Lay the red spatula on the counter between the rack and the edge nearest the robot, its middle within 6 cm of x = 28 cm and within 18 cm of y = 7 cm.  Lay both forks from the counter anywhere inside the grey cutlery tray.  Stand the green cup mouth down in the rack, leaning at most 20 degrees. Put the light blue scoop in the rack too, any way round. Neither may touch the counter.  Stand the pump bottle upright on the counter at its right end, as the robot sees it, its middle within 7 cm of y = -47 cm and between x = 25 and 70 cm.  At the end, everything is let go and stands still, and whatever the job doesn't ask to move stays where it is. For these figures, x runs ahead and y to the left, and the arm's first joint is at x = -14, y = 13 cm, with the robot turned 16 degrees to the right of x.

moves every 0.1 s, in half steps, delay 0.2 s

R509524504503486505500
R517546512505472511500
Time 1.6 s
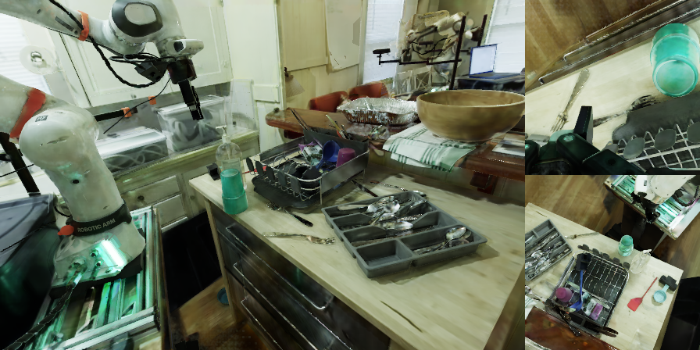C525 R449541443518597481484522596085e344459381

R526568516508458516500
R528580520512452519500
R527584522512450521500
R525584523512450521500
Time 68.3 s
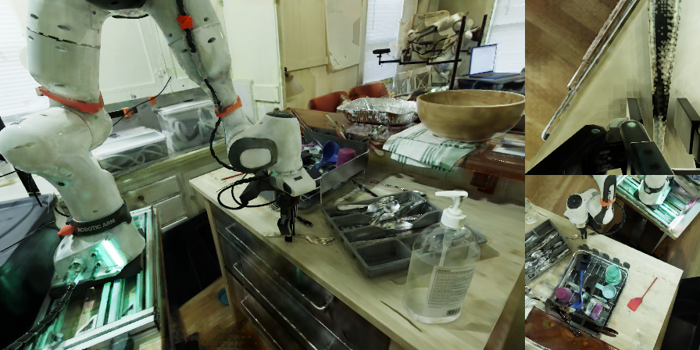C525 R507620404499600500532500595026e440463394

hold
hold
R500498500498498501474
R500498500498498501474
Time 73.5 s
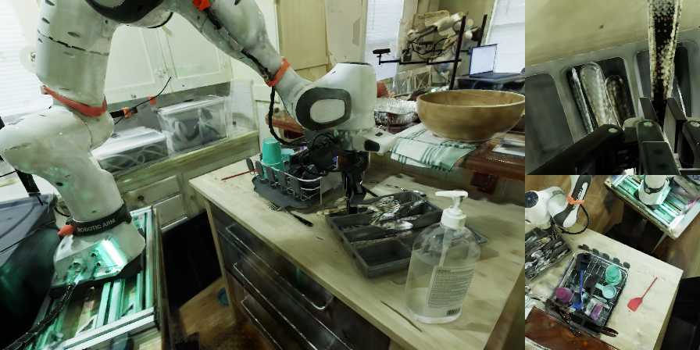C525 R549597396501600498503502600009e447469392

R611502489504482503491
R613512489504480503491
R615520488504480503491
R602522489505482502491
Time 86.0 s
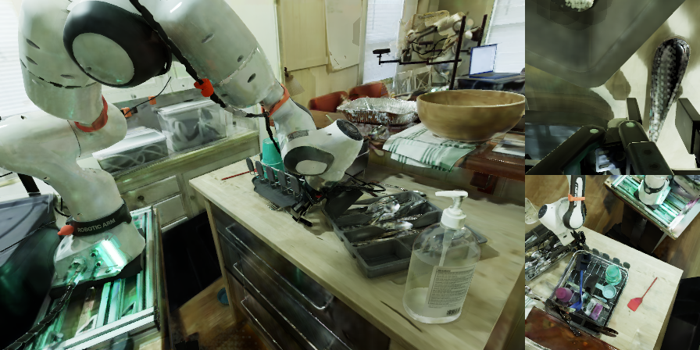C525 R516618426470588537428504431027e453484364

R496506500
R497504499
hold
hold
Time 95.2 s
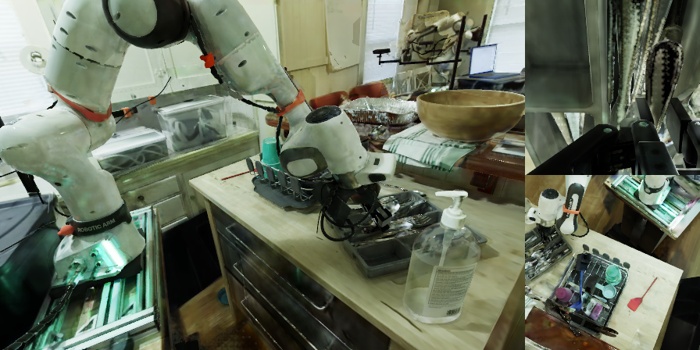C525 R566608391544589507481501598014e455478389

R512516496499502494490
R512516496
R510510497
R512504496
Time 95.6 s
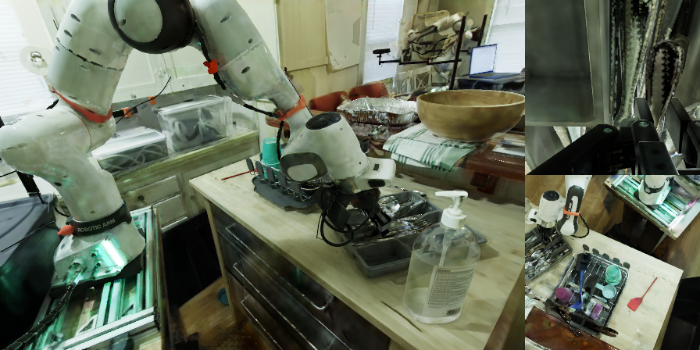C525 R567611391544589507482502598014e456480389

R512498496
R510496497
R510496497
R507496496
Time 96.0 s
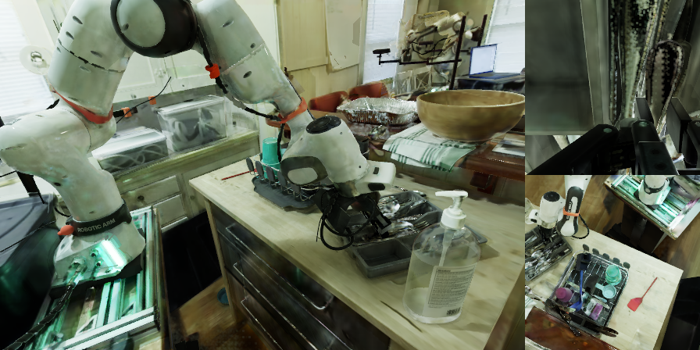C525 R567613391545589507483501598014e457481388

R505498497
R504500498
hold
hold
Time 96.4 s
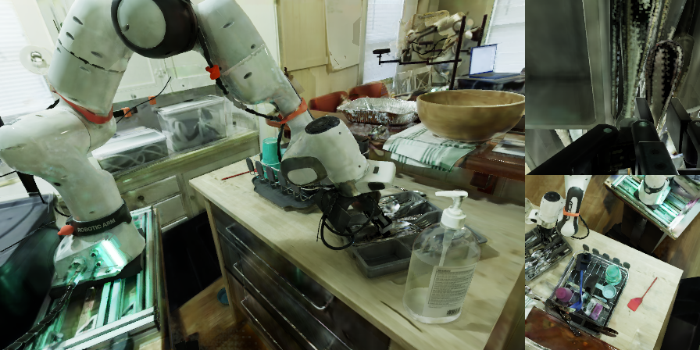C525 R568612391546588506483502599014e457482388

hold
hold
hold
R500498500498500501514
R500498500501500502513
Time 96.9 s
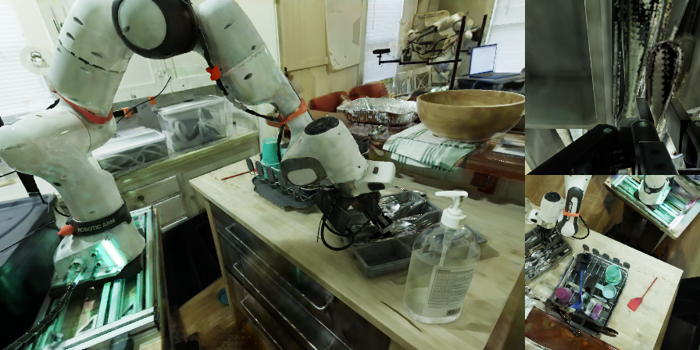C525 R568612390547588506483502598014e457482388

R500500500501500502513
R497500499501502502505
R497502504
R496502504
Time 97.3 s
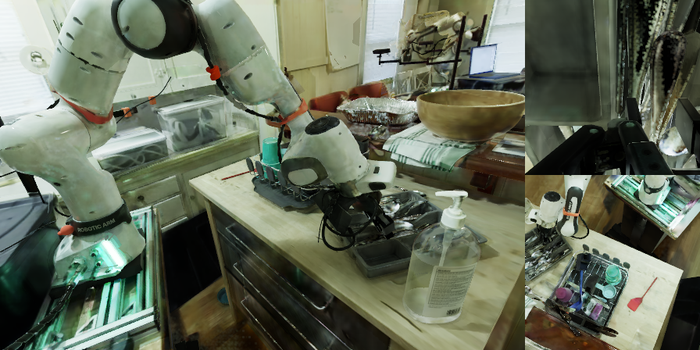C525 R568612390547588506483503598028e457482388

R496502504
R496502504
R497502504
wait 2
R485462501
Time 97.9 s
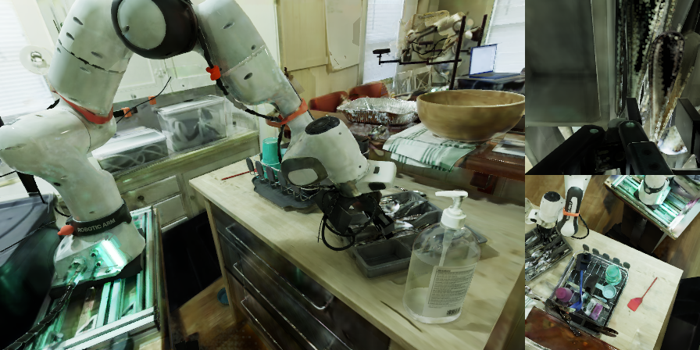C525 R568612390547588506483502599028e457482388

R473422500
R456386502
R437362500
R409370510496498506500
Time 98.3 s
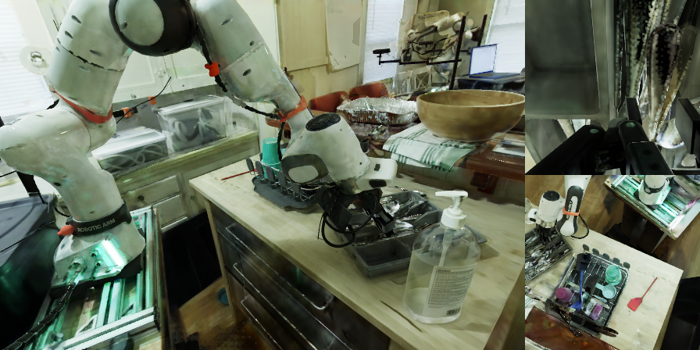C525 R568608391547588506483502599027e455479389

R384390522496496509500
R374422534495494512500
R373448541495494512500
R384466536496496509500
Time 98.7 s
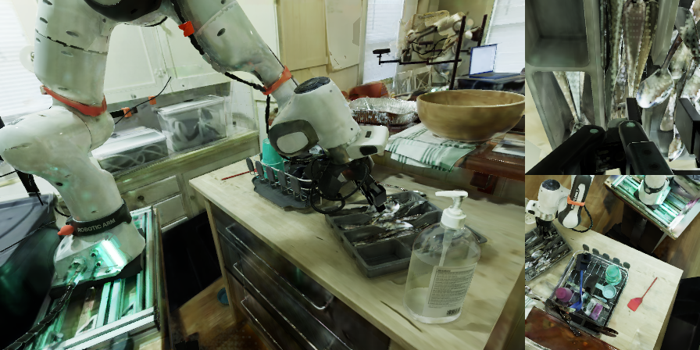C525 R563593393546589507482502598027e445468392

R391472532496496509500
R393472533496496509500
R401472529496496509500
R401468534497494508500
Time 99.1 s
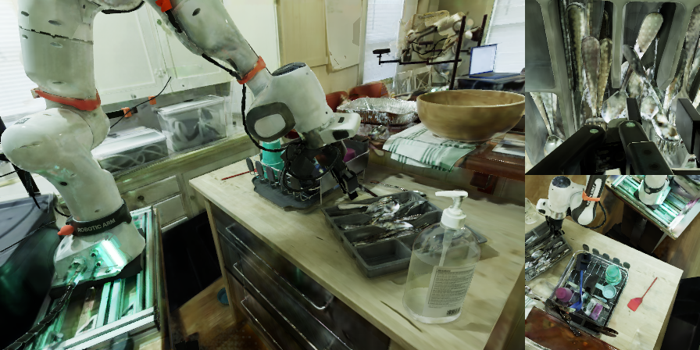C525 R547587402540592507479502598027e433458397

R400468536497494508500
R405468534496494506500
R405468538496496506500
R405470543496496506500
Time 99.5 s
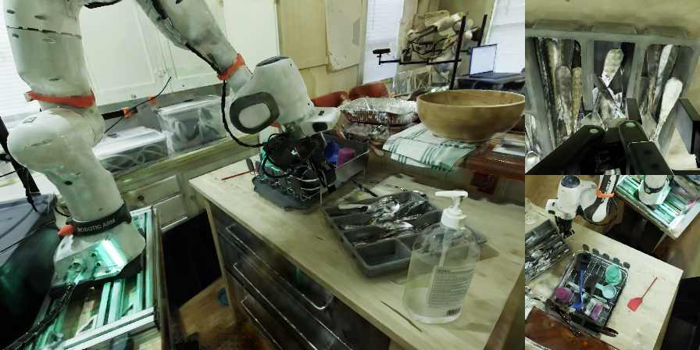C525 R536585407535593506477503597027e425454398

R411472542499496507500
R413472545499494507500
R415474549499494507500
R421474548498494505500
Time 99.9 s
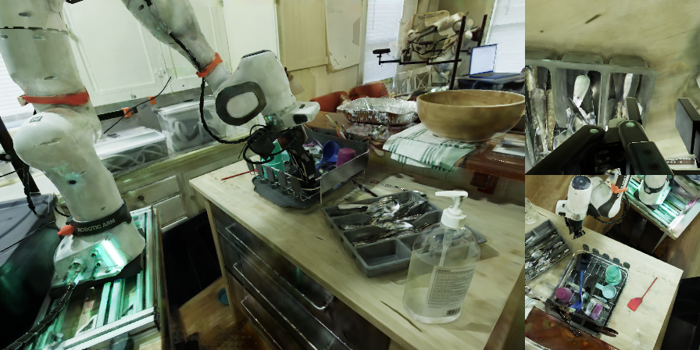C525 R523582416530595505474503597027e415450398

R420476555500494504500
R420478560500494504500
R425480560499494503500
R427480563497494504500
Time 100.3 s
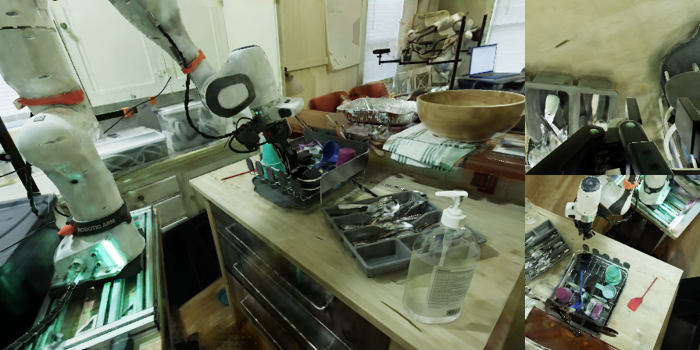C525 R513580424526597505472503596027e408448397

R427482565498494505500
R433482562500496504500
R434484564500496504500
R435484566499496503500
